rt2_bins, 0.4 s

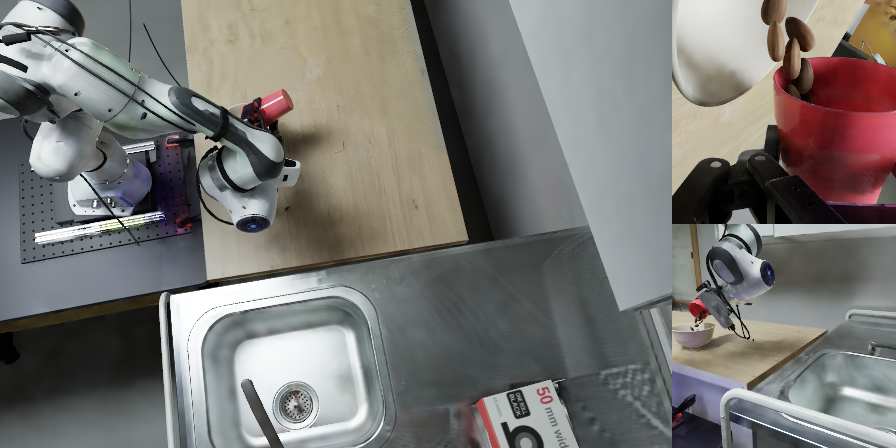R 418 13 142, 17 93 -33, -41 37 83, 67. Camera 456 -682 1342, 6 30 -95, 98 -19 0

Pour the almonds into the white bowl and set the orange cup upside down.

0 120 131 128 118 88 144 176
